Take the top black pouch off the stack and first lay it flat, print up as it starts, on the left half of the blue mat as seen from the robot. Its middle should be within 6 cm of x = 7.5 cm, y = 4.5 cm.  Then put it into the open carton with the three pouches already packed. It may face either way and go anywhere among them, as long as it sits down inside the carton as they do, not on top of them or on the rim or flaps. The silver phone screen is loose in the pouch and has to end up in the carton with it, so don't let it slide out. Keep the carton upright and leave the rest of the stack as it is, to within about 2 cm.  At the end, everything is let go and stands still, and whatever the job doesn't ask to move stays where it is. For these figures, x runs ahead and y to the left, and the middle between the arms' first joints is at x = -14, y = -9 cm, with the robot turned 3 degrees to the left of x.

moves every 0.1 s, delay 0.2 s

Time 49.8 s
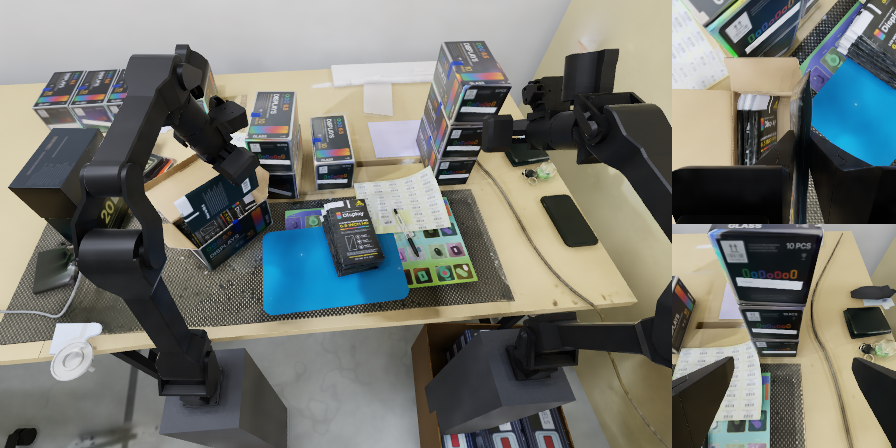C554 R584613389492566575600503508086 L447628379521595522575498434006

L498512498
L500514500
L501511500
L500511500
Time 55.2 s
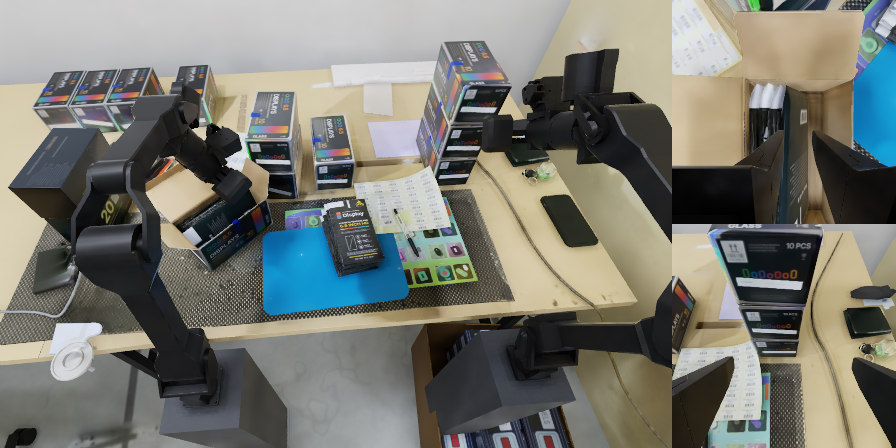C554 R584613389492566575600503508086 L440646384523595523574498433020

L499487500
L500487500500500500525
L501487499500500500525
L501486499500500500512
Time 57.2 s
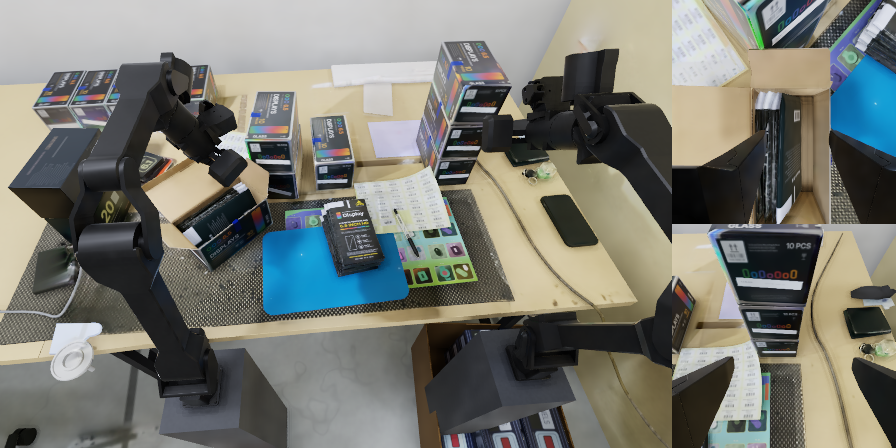C554 R584613389492566575600503508086 L441633384523595523574498433045

hold
hold
hold
hold
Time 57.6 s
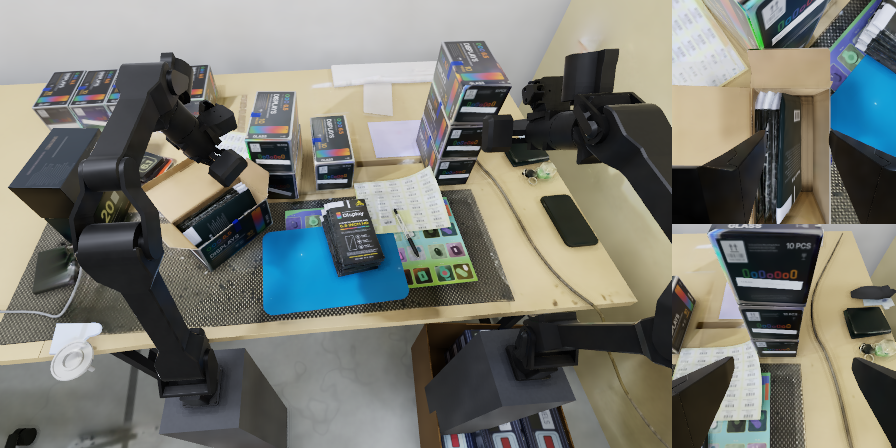C554 R584613389492566575600503508086 L441633383523595523574498433045

done
